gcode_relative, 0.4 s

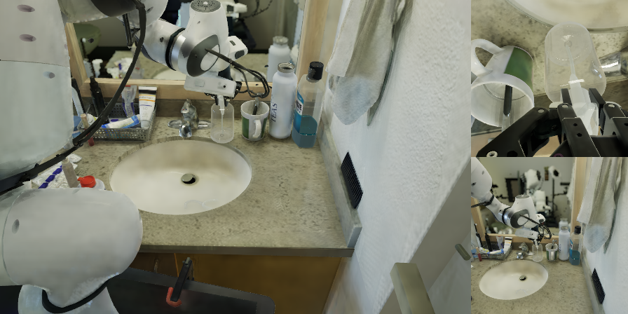R 716 -56 144, 34 -2 -94, 6 100 0, 24. Camera -206 -287 714, 75 15 -64, 21 -98 1

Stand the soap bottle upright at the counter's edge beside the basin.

G91 G1 X-13.5 Y-3.0 Z20.1 A0.1 B-0.1 C0.1 S0.0
